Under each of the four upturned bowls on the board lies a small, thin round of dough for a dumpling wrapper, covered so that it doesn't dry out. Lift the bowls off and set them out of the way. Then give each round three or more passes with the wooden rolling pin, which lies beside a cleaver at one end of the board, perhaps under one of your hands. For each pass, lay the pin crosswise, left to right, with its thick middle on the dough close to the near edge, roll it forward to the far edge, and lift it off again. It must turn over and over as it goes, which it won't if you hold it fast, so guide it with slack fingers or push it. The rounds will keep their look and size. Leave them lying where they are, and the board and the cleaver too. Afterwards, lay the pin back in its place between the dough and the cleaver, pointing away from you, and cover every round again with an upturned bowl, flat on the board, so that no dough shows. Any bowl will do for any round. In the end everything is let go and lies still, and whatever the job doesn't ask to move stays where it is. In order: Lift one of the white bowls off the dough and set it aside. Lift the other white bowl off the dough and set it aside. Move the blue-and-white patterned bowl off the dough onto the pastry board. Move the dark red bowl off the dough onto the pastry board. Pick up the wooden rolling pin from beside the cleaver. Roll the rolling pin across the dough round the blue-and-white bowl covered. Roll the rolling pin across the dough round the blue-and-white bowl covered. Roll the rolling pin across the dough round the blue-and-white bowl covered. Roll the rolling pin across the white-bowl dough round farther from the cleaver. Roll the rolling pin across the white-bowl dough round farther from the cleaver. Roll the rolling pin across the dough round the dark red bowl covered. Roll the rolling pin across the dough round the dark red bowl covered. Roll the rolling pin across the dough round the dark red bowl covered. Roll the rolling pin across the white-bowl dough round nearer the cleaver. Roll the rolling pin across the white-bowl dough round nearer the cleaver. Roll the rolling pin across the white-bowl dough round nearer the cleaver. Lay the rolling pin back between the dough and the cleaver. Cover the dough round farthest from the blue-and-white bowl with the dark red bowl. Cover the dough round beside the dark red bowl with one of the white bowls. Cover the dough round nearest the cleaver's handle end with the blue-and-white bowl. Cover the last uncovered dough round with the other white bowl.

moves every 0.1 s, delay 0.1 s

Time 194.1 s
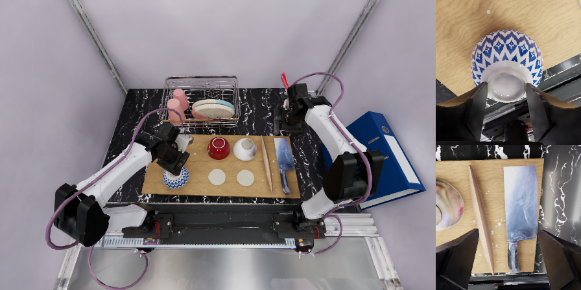C560 R573675364506591541600497492077 L456687330517596521584497446049

R523482490501495502500 L546484512506494499490
R519483492501496502500 L539485511506495497490
R511484493501497502500 L538485512506493497490
R501484494502496502500 L539485512507493497490
R498484495503497502500 L547484512507494498490
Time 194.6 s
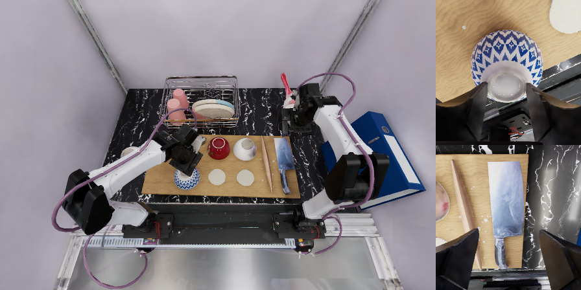C560 R579674363505592540600497494077 L468687329515596521585498447049

R498484497503497502500 L541484510507496497490
R499484497503498502500 L541484510506495496490
R499485497503498502500 L541484511506494497490
R500488499503499501500 L549484510506495497490
R501493500 L540486507506496497490
